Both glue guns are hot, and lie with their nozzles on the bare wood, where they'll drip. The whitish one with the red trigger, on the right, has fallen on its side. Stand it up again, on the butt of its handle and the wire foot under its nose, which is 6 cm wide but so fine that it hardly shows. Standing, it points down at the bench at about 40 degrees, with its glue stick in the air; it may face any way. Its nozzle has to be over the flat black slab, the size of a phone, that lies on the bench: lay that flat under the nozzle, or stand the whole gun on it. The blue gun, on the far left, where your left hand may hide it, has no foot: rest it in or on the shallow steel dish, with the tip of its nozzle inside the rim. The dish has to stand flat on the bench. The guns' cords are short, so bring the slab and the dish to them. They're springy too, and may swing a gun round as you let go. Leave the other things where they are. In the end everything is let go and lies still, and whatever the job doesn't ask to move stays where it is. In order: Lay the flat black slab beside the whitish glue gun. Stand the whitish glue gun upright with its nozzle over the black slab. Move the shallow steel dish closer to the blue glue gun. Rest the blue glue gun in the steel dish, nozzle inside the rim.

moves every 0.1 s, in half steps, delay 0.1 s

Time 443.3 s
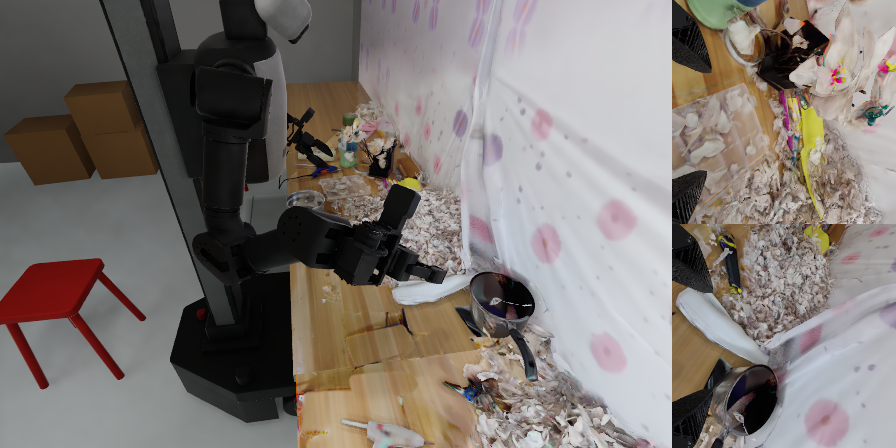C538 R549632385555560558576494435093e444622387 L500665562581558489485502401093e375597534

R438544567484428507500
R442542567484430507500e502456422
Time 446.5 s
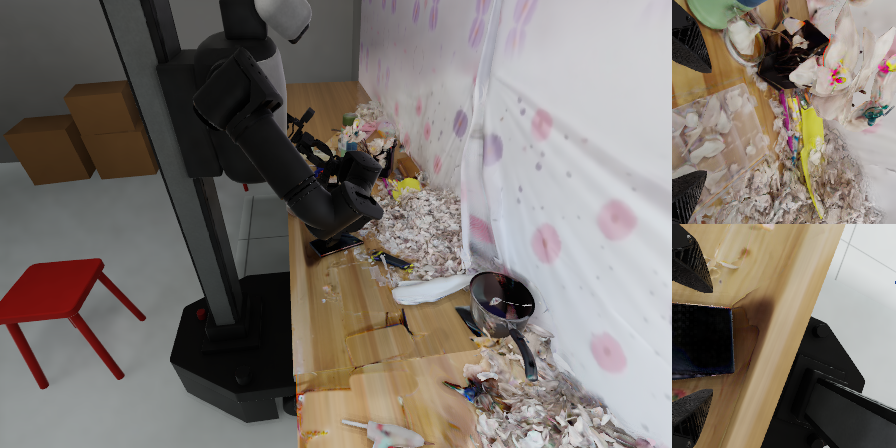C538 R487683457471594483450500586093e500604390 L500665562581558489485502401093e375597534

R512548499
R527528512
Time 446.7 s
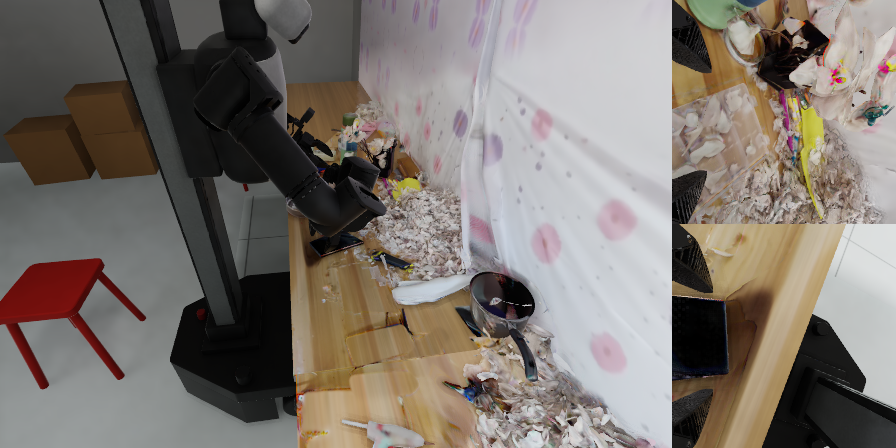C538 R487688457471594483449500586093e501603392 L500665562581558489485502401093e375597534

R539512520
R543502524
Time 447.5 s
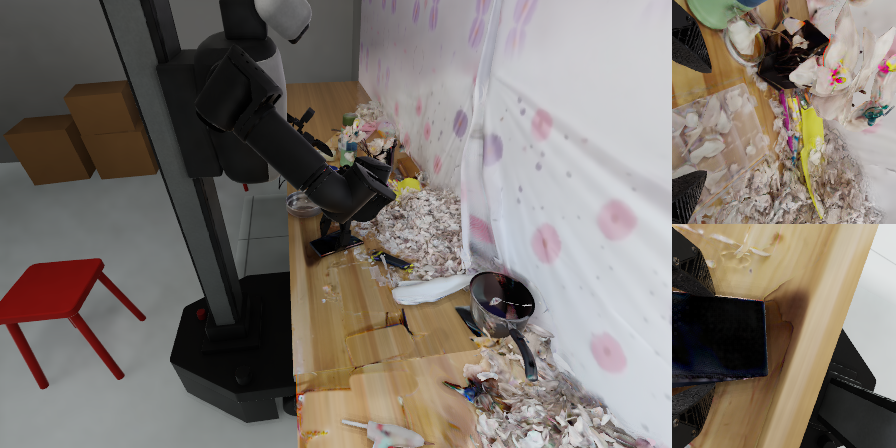C538 R495691461470594483449500586083e507600400 L500665562581558489485502401093e375597534

R500500498500500500460
hold
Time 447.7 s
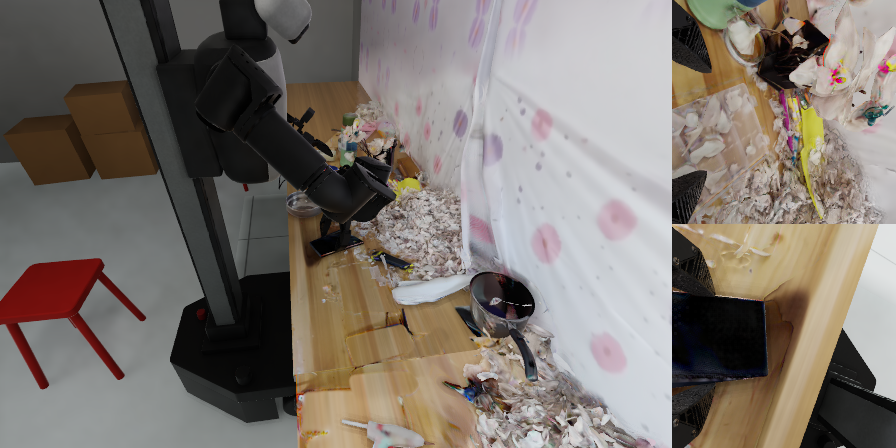C538 R495691461470594483449500586083e507600399 L500665562581558489485502401093e375597534

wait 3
R500464498
R502426496
R515430475502526498490
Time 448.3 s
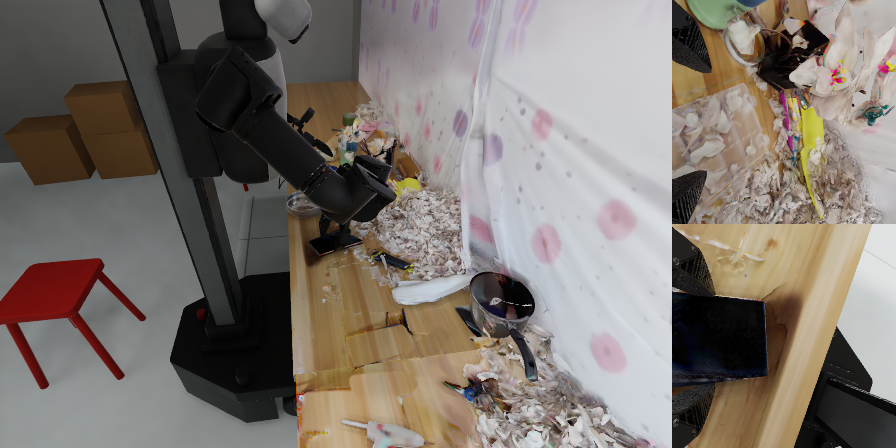C538 R494687460470594482450501586083e507599397 L500665562581558489485502401093e375597534

R525456449502554498490
R525482419500570500490e462460368
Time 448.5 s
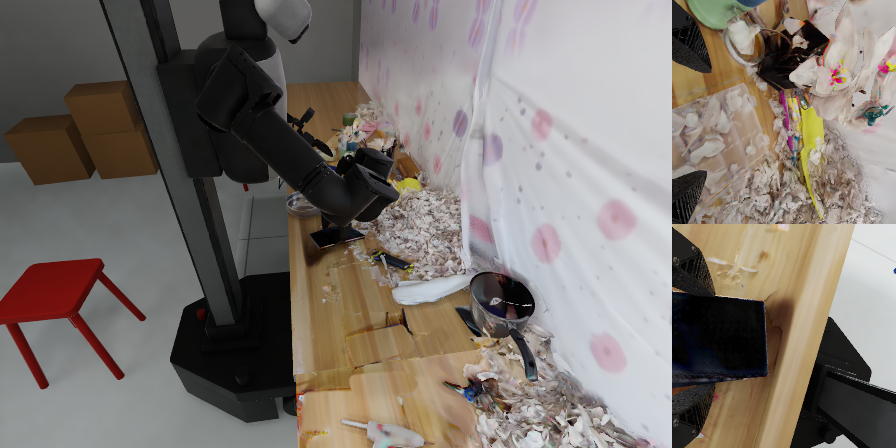C538 R497680457469594486461501592083e506596389 L500665562581558489485502401093e375597534

R521490419502572500490e447456375
R525494413500572500490
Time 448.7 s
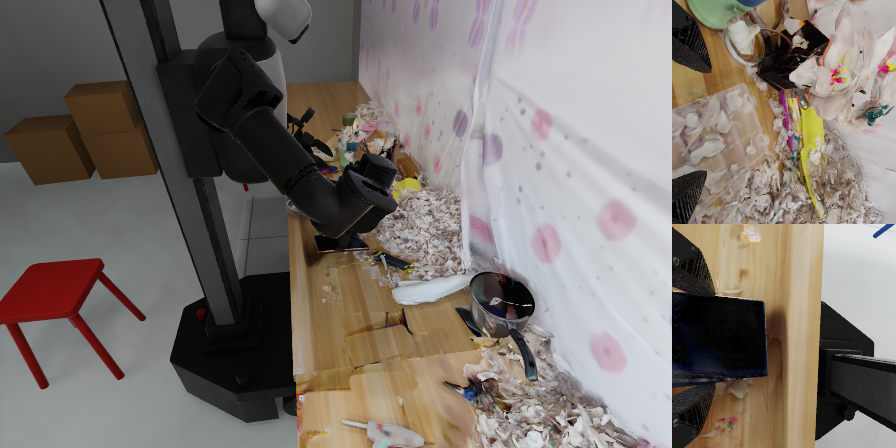C538 R499679449466594495487501599083e501592376 L500665562581558489485502401093e375597534

R523496415500572502490
R523496415500572500490
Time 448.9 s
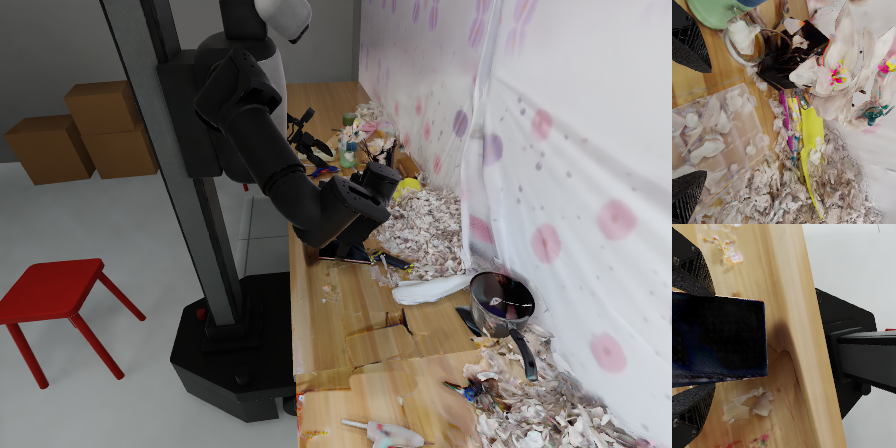C538 R502679440466594504514501599083e495587364 L500665562581558489485502401093e375597534

R523494415500574500490
R523494413500574500490
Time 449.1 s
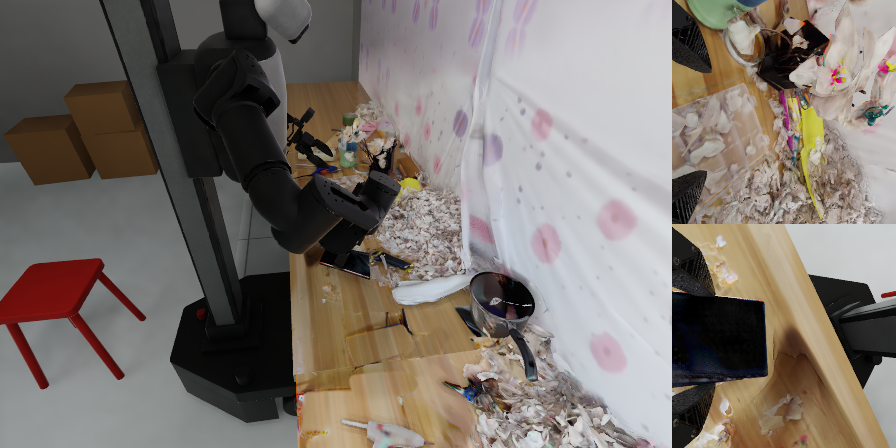C538 R505679431468594513540501592083e488582355 L500665562581558489485502401093e375597534

R525496413500572500490
R523496413500572500490
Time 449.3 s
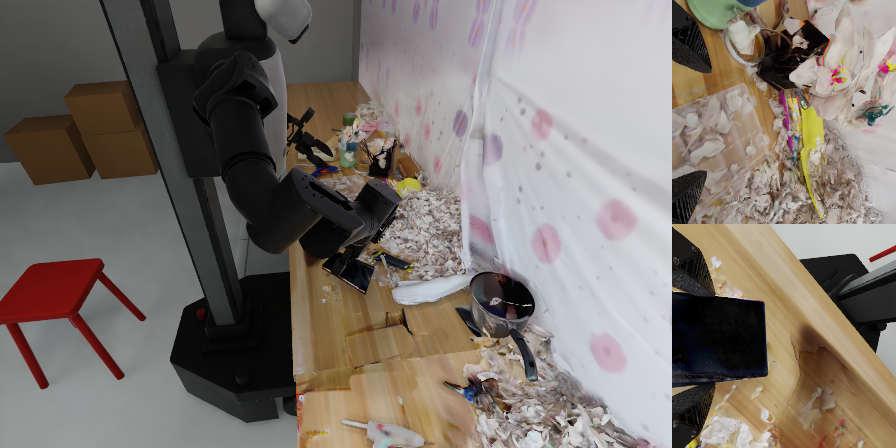C538 R508679422473594521563500578083e481575348 L500665562581558489485502401093e375597534

R523496413500572500490
R523498411500572500490
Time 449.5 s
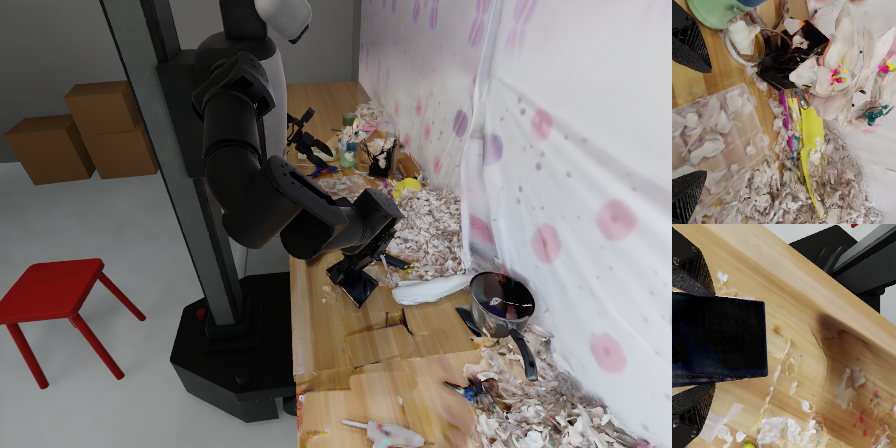C538 R511679413480594528582500558083e475568344 L500665562581558489485502401093e375597534

R525498413500572502490
R525498411500572502490
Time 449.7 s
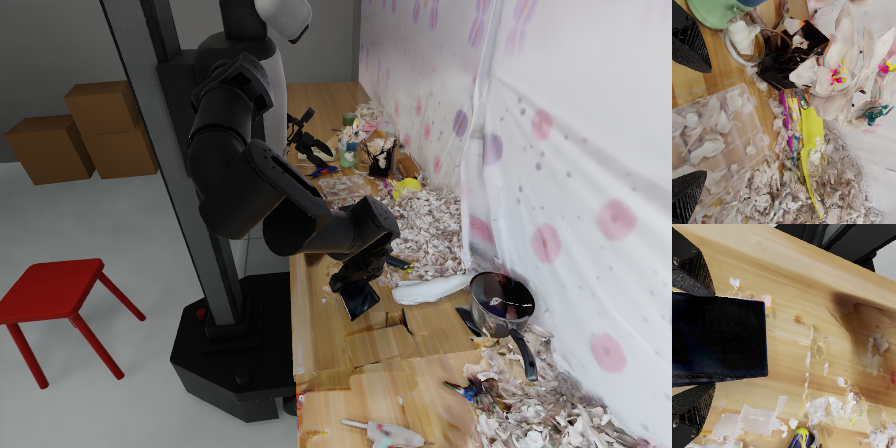C538 R513678404488594533594500534083e470561341 L500665562581558489485502401093e375597534

R525500411498574500490
R523500407498574502490
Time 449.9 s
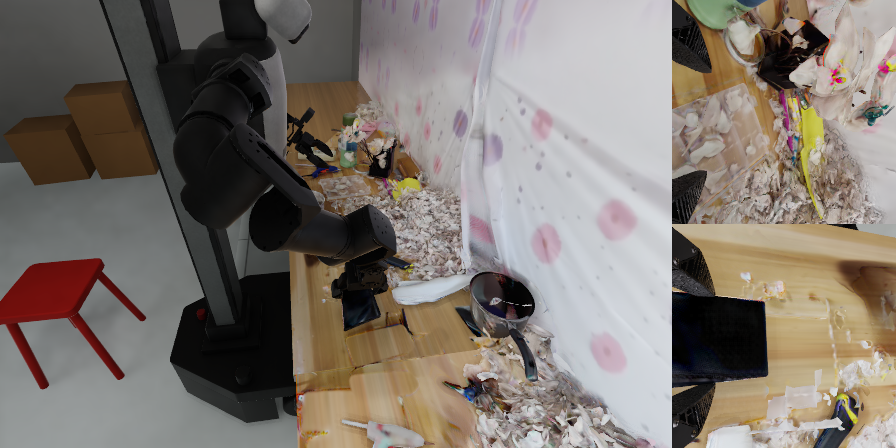C538 R517678395498594535600500508083e467556339 L500665562581558489485502401093e375597534

R523500411500572502490
R525500409500572500490
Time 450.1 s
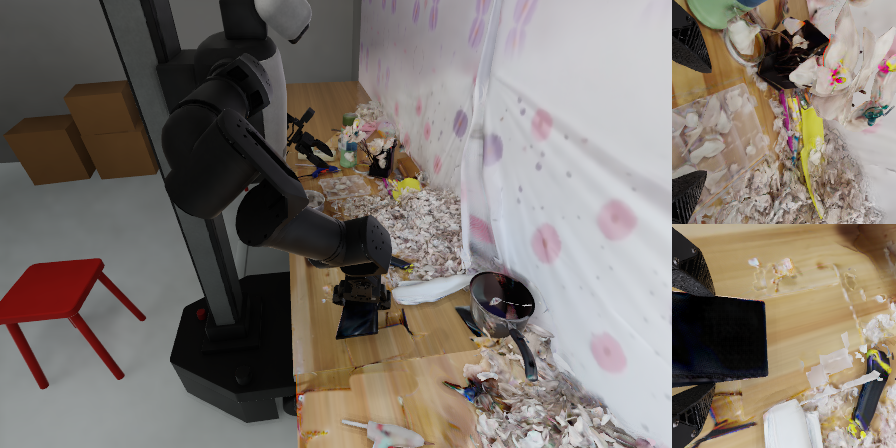C538 R519678386507594534598500481083e464552339 L500665562581558489485502401093e375597534

R525500409500572500490e492466500
R527498409498572500490e498472502
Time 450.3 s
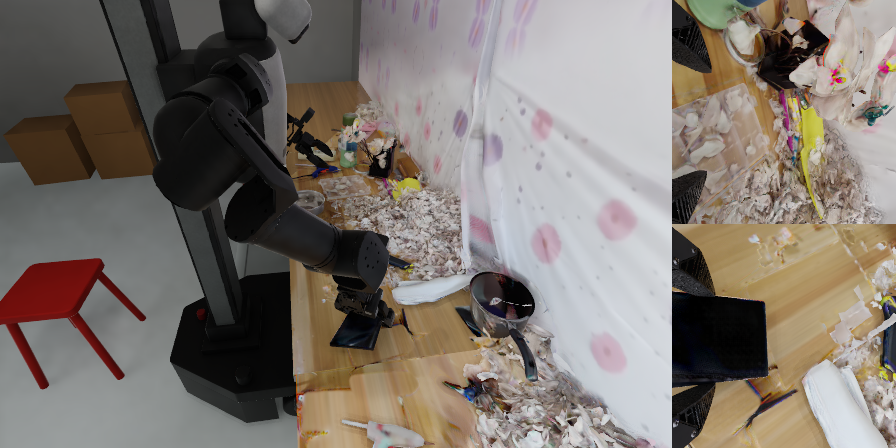C538 R522678377516594532589500455083e462548338 L500665562581558489485502401093e375597534

R525500409498572502490
R525500411500572502490
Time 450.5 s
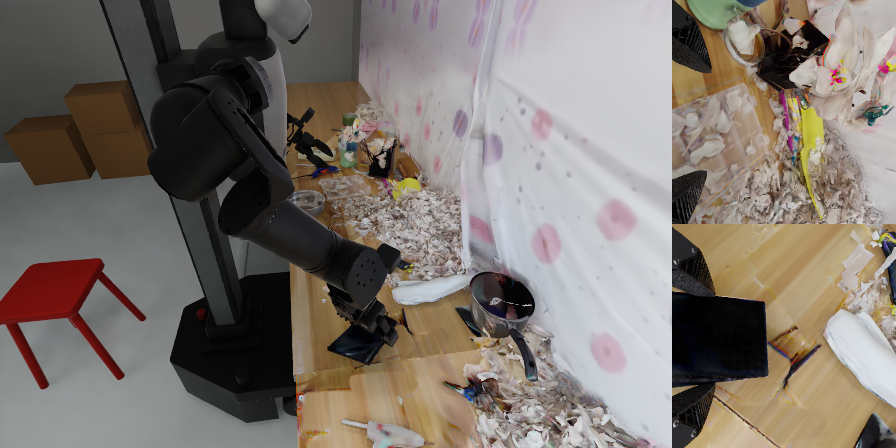C538 R525678368523594526574500433083e462546338 L500665562581558489485502401092e375597534

R529498410500574500490
R529500418500570498490
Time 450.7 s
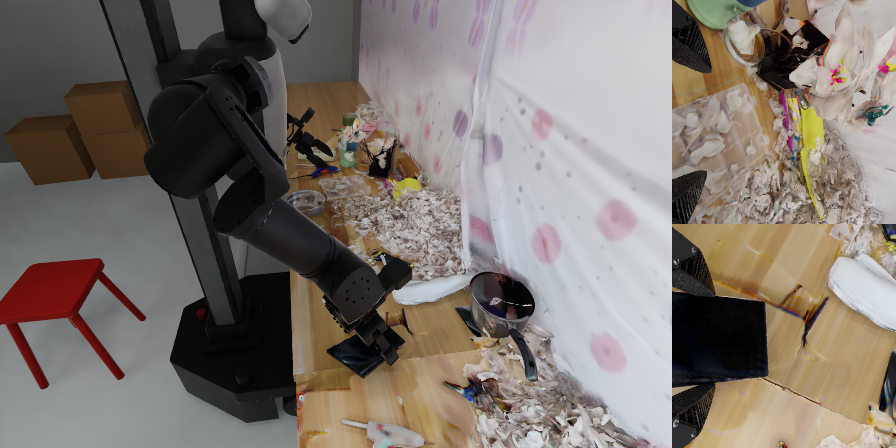C538 R527678359529594519553501416083e461545338 L500665562581558489485502401092e375597534

R526504425500566498490
R516528457500538500490
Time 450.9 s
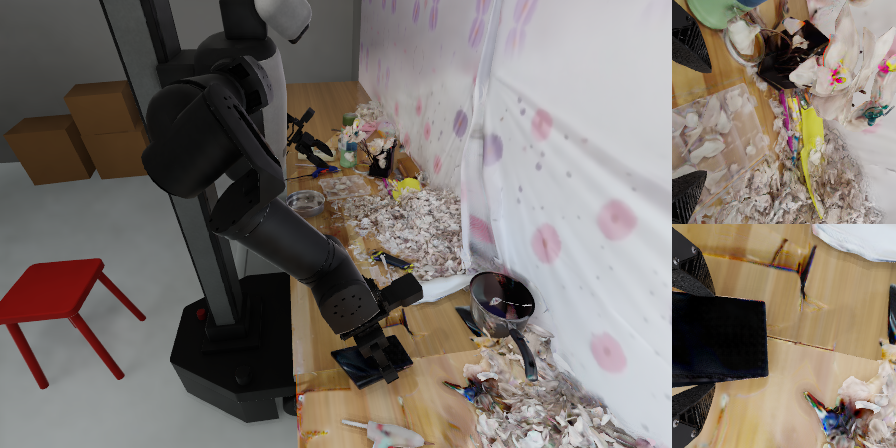C538 R529678350533594511530500405083e461545338 L500665562581558489485502401092e375597534

R511548487500510500490
R506536504
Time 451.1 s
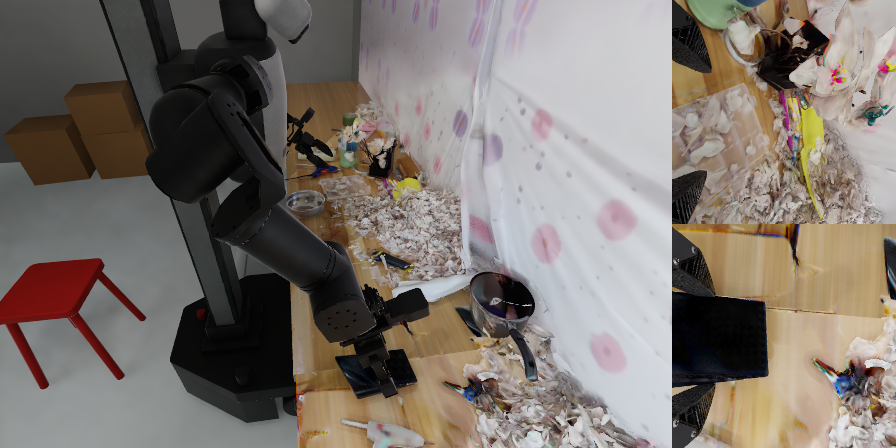C538 R531682345534594507520500402083e462547338 L500665562581558489485502401092e375597534

R500512502
hold
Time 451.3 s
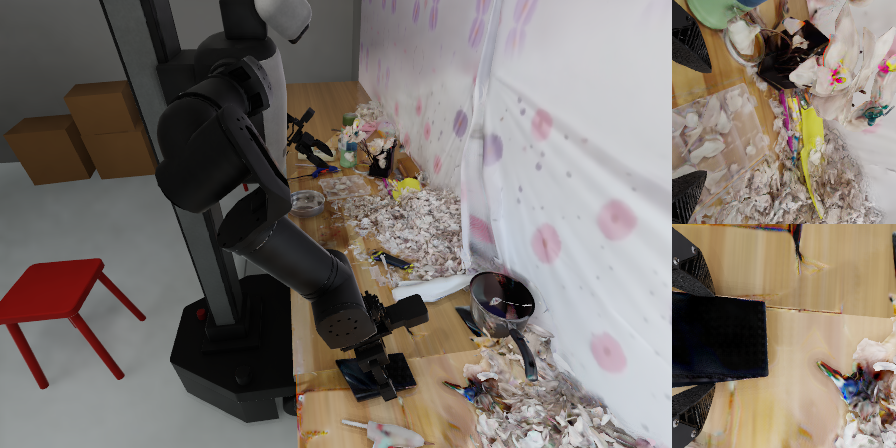C538 R531685346533594507520500402083e463550338 L500665562581558489485502401092e375597534

R502500504
R502500504
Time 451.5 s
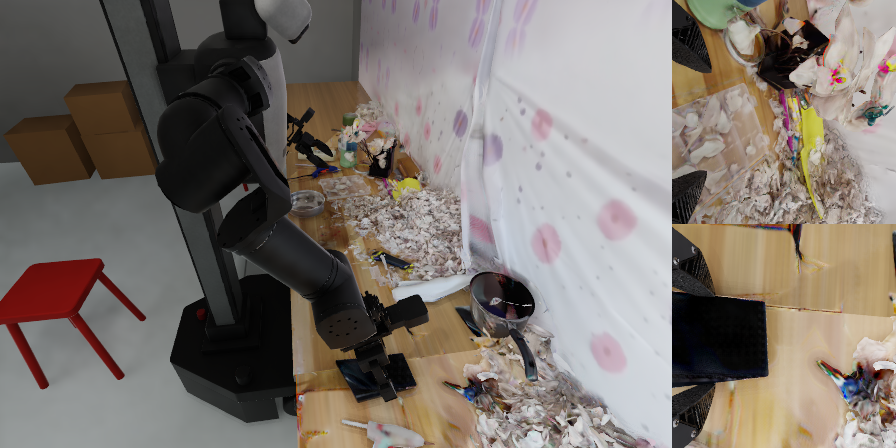C538 R531685346534594507520500402083e463550338 L500665562581558489485502401092e375597534

R502500504
R502500504
R502500504
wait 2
R502508502
R504518502
R502522500
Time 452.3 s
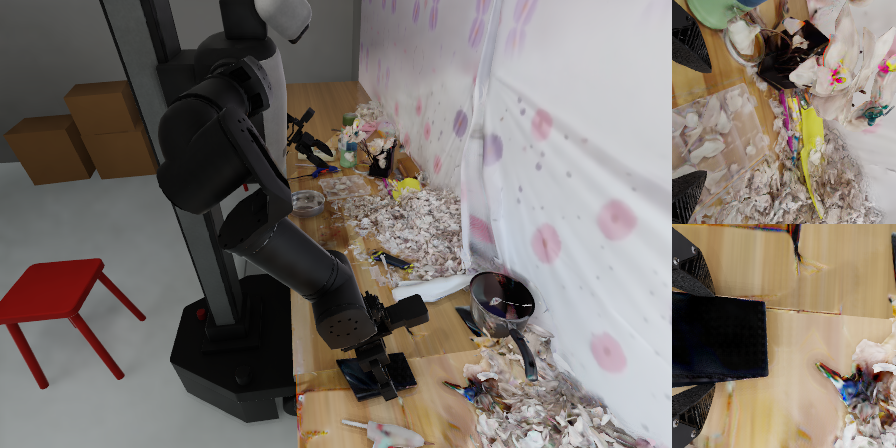C538 R531686346534594507520500402083e463551339 L500665562581558489485502401092e375597534

R500522498
R496514496500500500514
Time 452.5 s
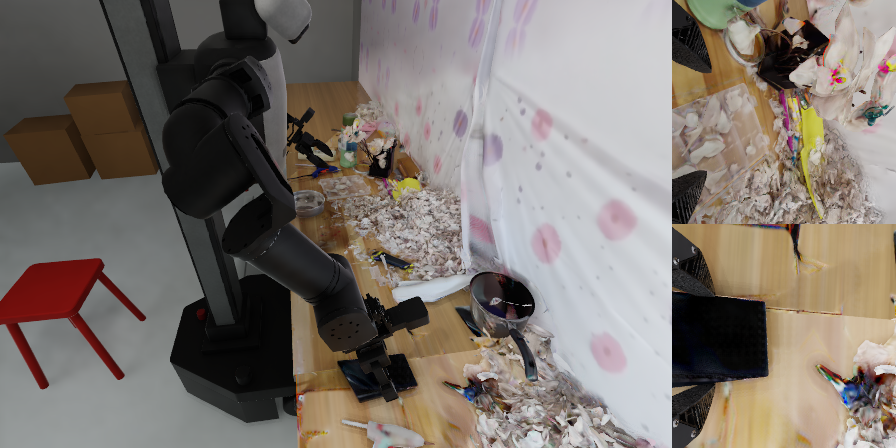C538 R532688347534594507520500402083e464553339 L500665562581558489485502401092e375597534

R496506496500500500510
R496502496500500500509
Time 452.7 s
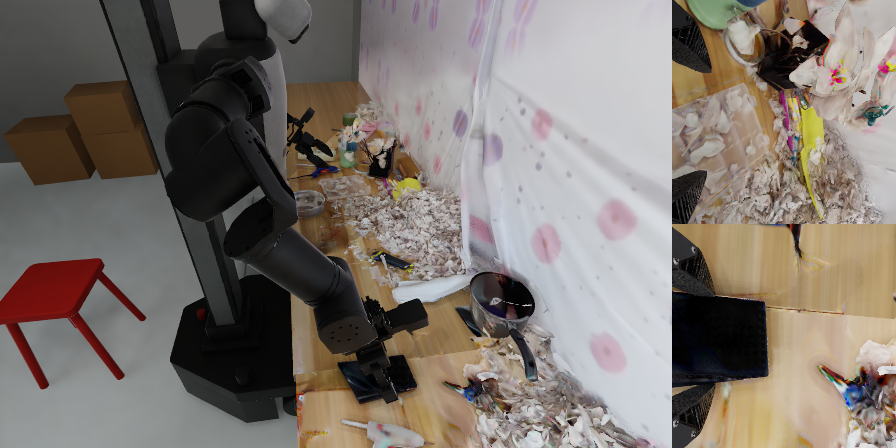C538 R532689347534594507520500402085e464554339 L500665562581558489485502401092e375597534

R496502498500500500505
R494504498
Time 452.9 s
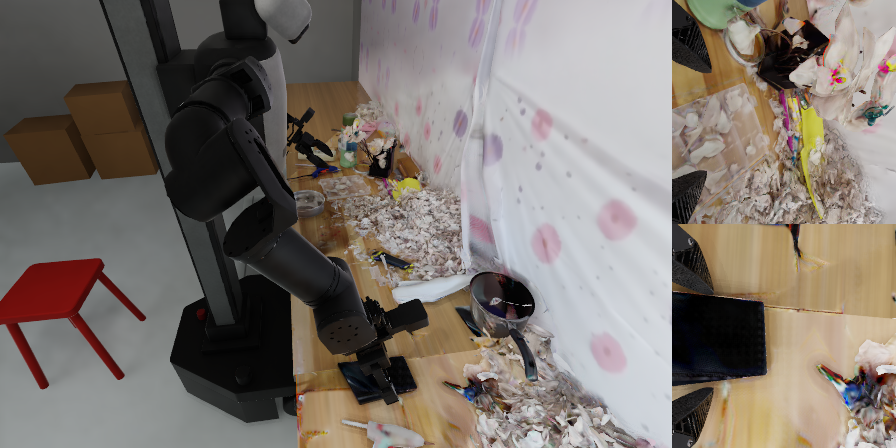C538 R532689347535593508520500402091e464554339 L500665562581558489485502401092e375597534

R494504496
R496502498
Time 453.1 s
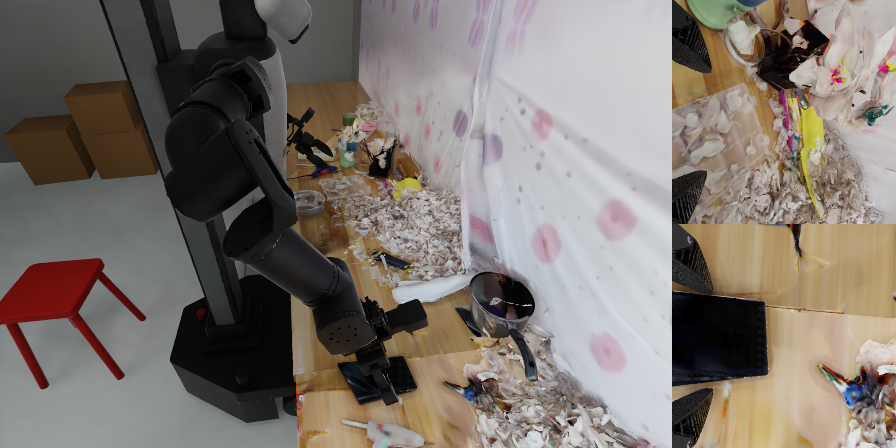C538 R532689346535594507520500402092e464554339 L500665562581558489485502401092e375597534

hold
hold
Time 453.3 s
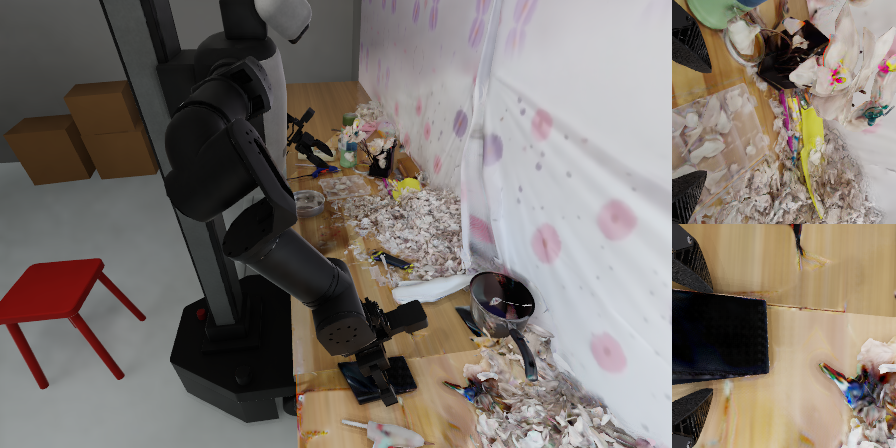C538 R532689346534594507520500402092e464553339 L500665562581558489485502401092e375597534

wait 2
R500464500
R500430500
R503420488498504492500
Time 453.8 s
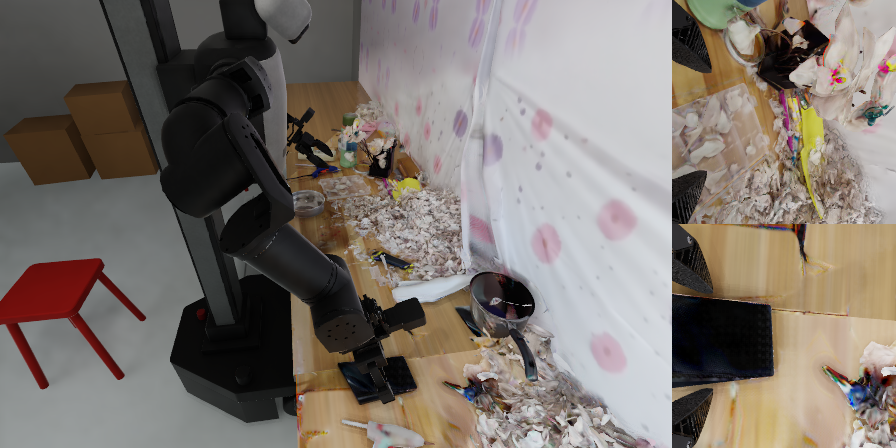C538 R530685346533594507520501402092e463551339 L500665562581558489485502401092e375597534

R499432484497508486500
R477462477495514478493
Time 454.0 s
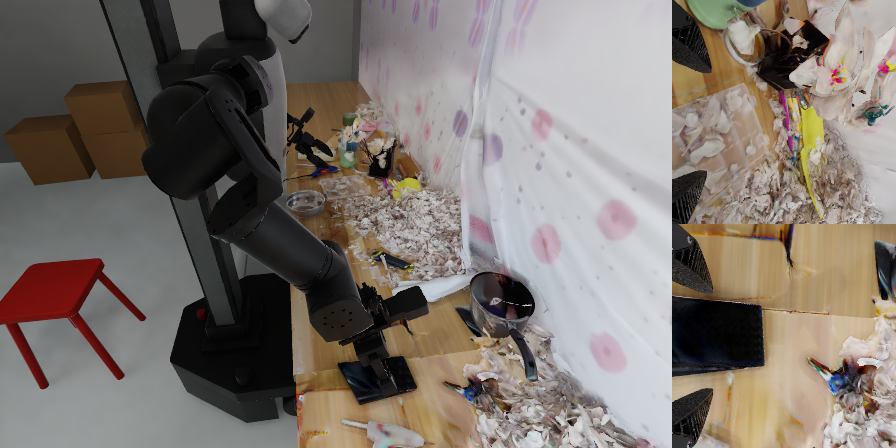C538 R531677345538592506518499402092e460544338 L500665562581558489485502401092e375597534

R472480472494520472493
R452498469493522474489
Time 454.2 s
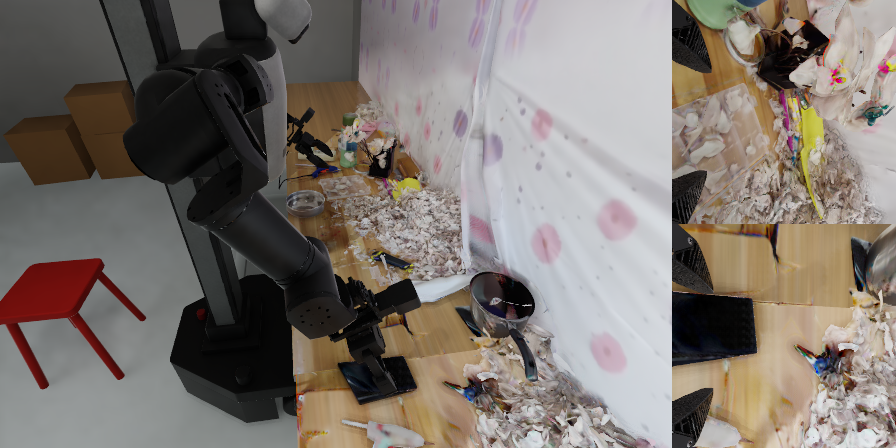C538 R531673342548588502512496401090e457540339 L500665562581558489485502401092e375597534

R454498469493522474492
R452502467493522474490
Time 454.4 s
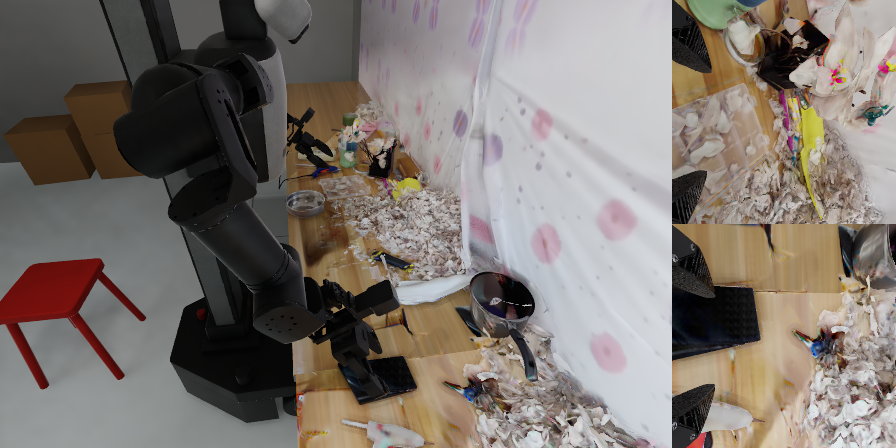C538 R528671339558582496503492400084e456540338 L500665562581558489485502401092e375597534

R454504469493520474493
R454504469493520474490
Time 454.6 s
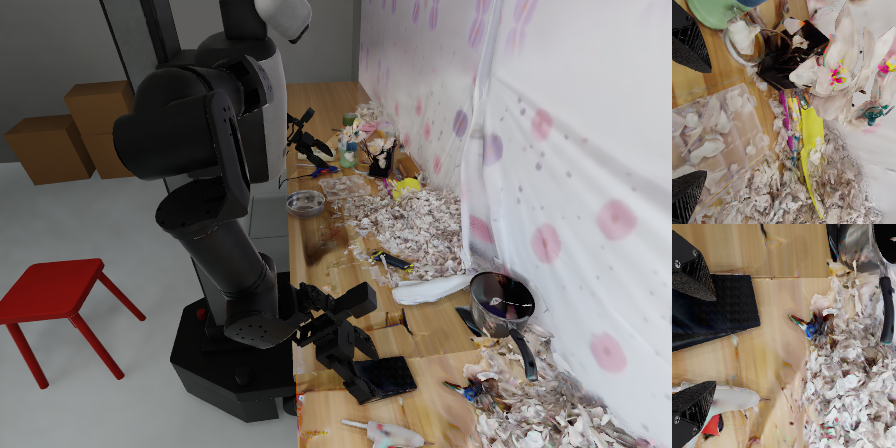C538 R525670336566574489495490401079e455542338 L500665562581558489485502401092e375597534

R456502467494522472493
R456504467494522472490
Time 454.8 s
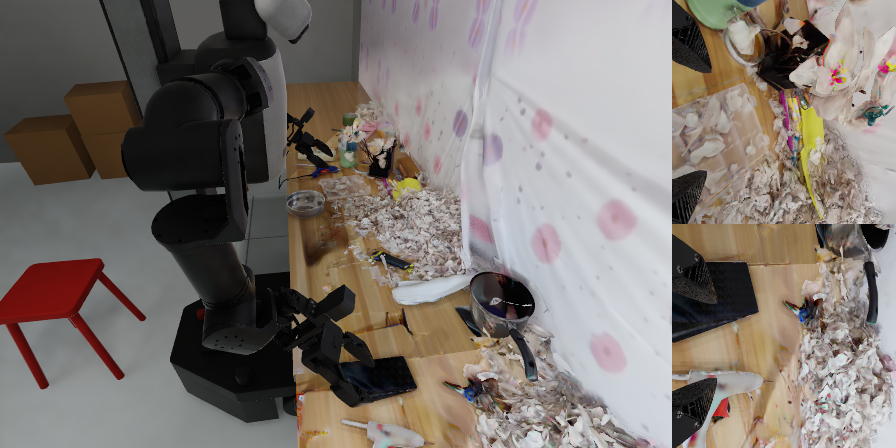C538 R522669332573565482485489402074e456548338 L500665562581558489485502401092e375597534

R456506469493520474493
R460506470493518474491
